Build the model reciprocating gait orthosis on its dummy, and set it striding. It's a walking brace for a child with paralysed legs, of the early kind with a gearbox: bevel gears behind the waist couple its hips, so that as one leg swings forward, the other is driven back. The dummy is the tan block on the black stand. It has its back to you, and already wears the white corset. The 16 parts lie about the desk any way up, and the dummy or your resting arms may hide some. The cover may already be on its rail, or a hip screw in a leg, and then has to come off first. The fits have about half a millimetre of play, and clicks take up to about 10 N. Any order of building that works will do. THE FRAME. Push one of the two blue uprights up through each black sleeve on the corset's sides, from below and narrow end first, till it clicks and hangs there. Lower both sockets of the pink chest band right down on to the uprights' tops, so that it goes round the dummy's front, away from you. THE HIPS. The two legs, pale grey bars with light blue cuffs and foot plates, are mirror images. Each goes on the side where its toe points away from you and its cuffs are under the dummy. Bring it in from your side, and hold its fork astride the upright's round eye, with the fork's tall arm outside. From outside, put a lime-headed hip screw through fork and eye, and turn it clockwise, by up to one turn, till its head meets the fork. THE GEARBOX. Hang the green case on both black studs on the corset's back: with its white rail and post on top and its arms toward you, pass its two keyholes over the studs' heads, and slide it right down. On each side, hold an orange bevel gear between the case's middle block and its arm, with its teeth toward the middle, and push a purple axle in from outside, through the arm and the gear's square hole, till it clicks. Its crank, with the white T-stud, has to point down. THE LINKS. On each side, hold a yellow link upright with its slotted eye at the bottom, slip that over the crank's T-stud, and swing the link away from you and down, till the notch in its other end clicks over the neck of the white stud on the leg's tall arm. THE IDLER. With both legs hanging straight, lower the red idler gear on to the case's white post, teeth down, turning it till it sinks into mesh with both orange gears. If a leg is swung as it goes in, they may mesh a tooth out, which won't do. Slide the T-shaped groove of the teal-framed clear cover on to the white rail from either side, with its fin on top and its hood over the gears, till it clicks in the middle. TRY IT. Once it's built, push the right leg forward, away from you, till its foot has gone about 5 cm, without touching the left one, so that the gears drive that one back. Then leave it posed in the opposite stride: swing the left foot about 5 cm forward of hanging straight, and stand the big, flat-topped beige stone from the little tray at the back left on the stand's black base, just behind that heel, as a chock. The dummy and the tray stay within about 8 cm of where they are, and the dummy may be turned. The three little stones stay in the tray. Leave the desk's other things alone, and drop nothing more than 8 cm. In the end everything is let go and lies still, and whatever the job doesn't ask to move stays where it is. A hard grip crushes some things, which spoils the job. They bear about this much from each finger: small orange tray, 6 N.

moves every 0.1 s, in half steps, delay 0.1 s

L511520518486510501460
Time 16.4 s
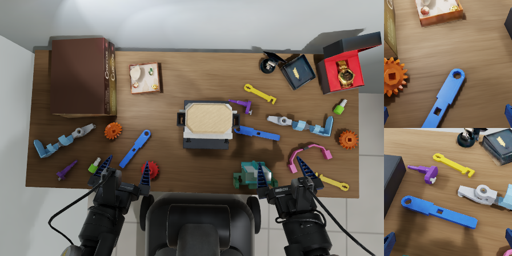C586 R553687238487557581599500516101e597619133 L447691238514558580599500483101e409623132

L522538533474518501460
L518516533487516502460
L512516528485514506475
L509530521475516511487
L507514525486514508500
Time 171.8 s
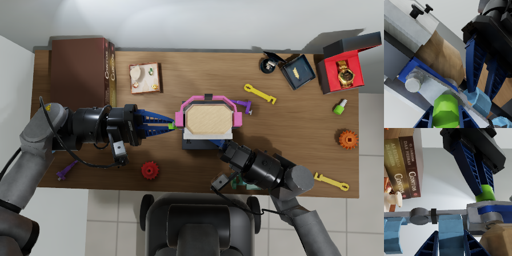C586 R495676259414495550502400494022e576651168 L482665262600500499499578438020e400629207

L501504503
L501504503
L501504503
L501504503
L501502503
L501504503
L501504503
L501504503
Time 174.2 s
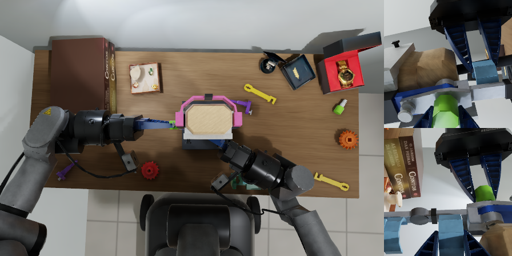C586 R495676259414495550502400494022e576651168 L483664262600501500499597524020e402633204

L500500500530500501490
L502500501530500501490
L501500503528500500490
L502500501528500500490
L500500500514498499490
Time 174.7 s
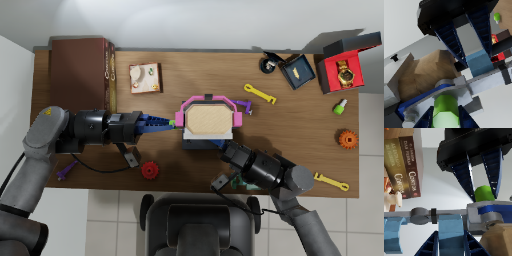C586 R495676259414495550502400494022e576651168 L483664262600502499499587550020e402633203

hold
hold
hold
hold
L501500503500500500514
L501500503500500500512
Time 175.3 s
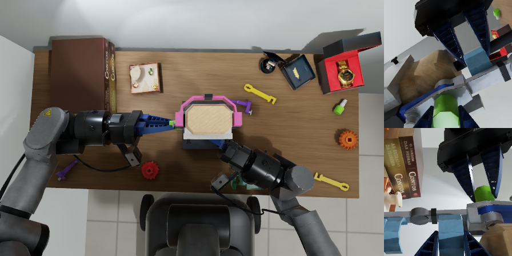C586 R495676259413495550502400494022e576651168 L483664262600501500499586551023e402634203

L499502502500500500508
L497502501
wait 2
L497500501
L497500501
L497502501456500500500
L499502502412500501500
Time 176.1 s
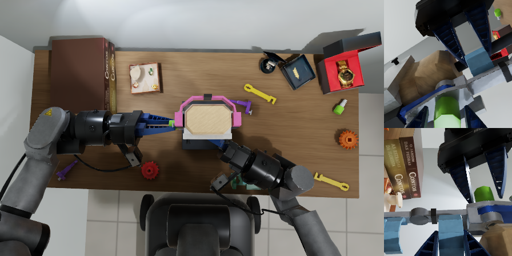C586 R495676259413495550502400494022e576651168 L483664262600501500500593537031e402633204

L500502500403500500500
L499500497403500500500
L499502497402500502500
L500502500403500500500
L501502498403500500500
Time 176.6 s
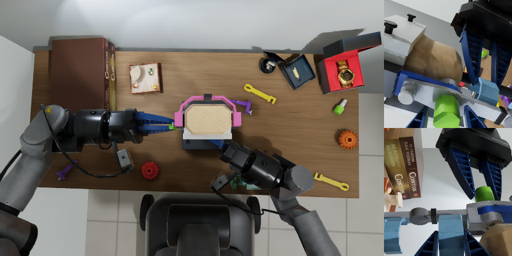C586 R495676259413495550502400494022e576651168 L483664262600500500500584446031e399628207

L499502497402500502500
L498502499402500502500
L501500498403500500500
L499502497402500499500
L498502499402500499500
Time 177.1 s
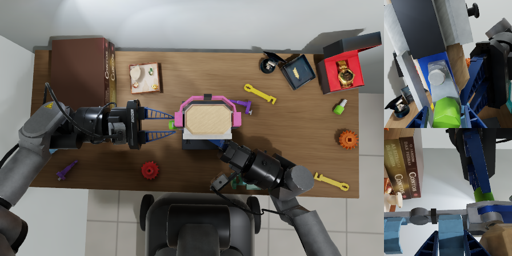C586 R495676259413495550502400494022e576651168 L483665262600500500500505400031e399624211

L498502499446500502500
L498500499490502501500
hold
hold
hold
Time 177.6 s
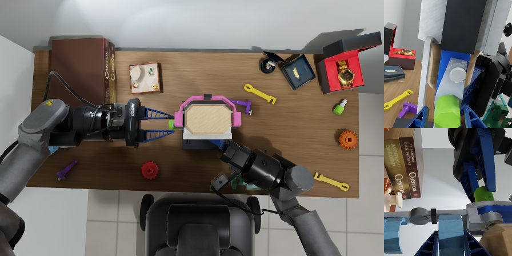C586 R495676259413495550502400494022e576651168 L483665262600501500500482402031e399623213

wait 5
L500502500489498496500
L498502499476494493500
L498502499484496496500
hold
L499500502500500500477
